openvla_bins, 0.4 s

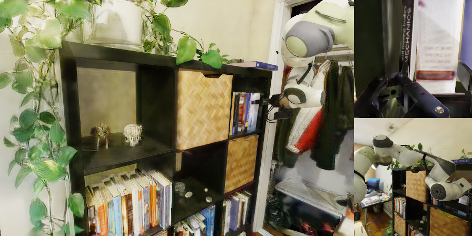R 496 -97 1092, -48 -1 88, -87 6 -48, 70. Camera -103, 3 -98 -19

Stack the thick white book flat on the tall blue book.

122 131 133 128 119 126 177
